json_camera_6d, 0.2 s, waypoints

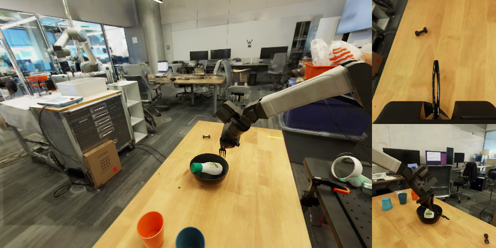R 165 104 674, -6 35 94, 94 33 -6, 8. Camera 519, -6 -90 -43
{"arm": {"position": [0.165, 0.104, 0.674], "rotation": [0.333, -0.878, 0.345, 0.941, 0.333, -0.061], "gripper": 0.008}}

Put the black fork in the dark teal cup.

{"arm": {"position": [0.149, 0.103, 0.630], "rotation": [0.383, -0.835, 0.396, 0.914, 0.404, -0.033], "gripper": 0.000}}
